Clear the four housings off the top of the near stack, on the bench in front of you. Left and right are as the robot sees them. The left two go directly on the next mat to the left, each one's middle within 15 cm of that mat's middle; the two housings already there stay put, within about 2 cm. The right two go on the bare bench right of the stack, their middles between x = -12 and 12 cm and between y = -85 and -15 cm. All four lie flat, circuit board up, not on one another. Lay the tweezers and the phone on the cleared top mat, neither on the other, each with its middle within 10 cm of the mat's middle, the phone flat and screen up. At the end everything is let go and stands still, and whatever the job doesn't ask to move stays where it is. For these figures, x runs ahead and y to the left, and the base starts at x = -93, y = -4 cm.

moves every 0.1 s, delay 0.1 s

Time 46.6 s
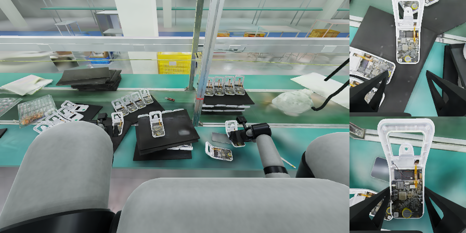C546 R599659359493589545599502510073e582600259 L403655365499586552599493514088e441592268

R528498503501502498490
R525497504502502499490
R532499504502503500490
R542501502501504499490
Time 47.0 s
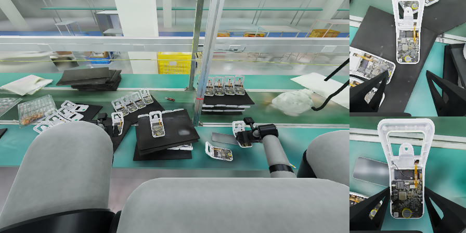C546 R611661359497589546600501505073e584598261 L403655365499586552599493514088e441592268

R528497502
R525499504502501499490
R530505505502502499490
R529504502501503499490
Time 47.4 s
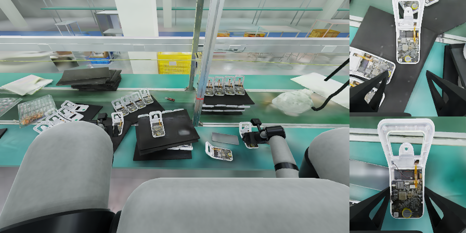C546 R622664359499589547600500501073e586596263 L403655365499586552599493514088e441592268

R515505503
R508509506
R506511503
R503509502
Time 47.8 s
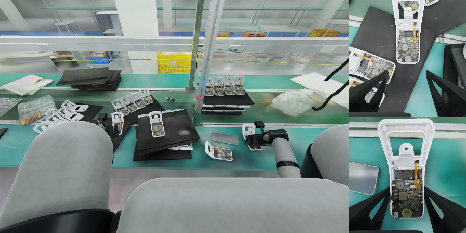C546 R626670359499589546600501500073e587595266 L403655365499586552599493514088e441592268

R503501505
R504497505
R504497503500500498517
R504497502500500498517
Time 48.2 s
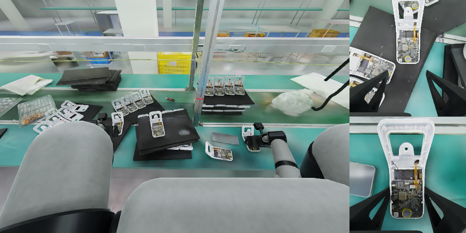C546 R626671360499588547600501500076e586594268 L403655365499586552599493514088e441592268

R504496502500500498513
R503497501
R503497501
R503498501
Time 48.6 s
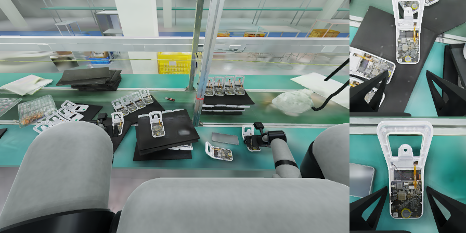C546 R626671360500588547600500500089e586594268 L403655365499586552599493514088e441592268

R502498500
R502492500
R501487499
R501481499
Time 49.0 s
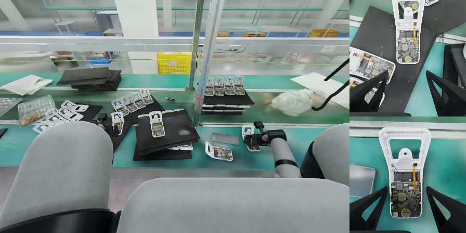C546 R626667362501588548600499500089e586594267 L403655365499586552599493514088e441592268

R502481496
R502474495
R501466496
R502469497
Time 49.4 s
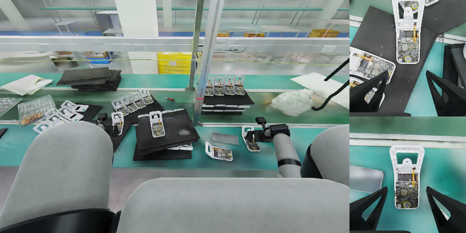C546 R625658361501588547600498500089e588595265 L403655365499586552599493514088e441592268

R503478497
R501492494
R500499495
R500500496
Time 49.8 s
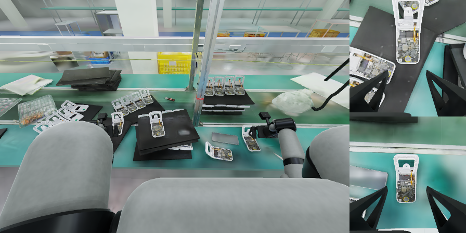C546 R626651362502588548600498500089e590594264 L403655365499586552599493514088e441592268

R500500497
R500500497
R500500497
R501500497
hold
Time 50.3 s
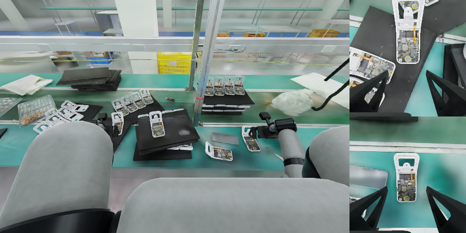C546 R626651361501588547600498500089e590594263 L403655365499586552599493514088e441592268

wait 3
B502496500
B504492500
B507488500
B509485500
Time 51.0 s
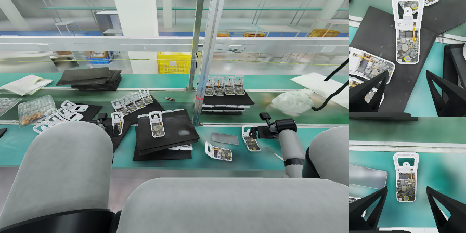C546 R627651361501588547600499500089e591594264 L403655365499586552599493514088e442592269

B509484500
B509484500
B509484500
B509484500
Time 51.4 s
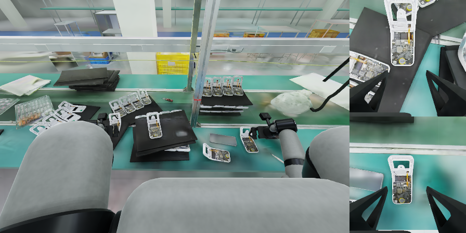C545 R624653363501588547600499500089e587595266 L400657368500586552599493513088e438593272

B509483500
B509483500
B510483500
B510483500
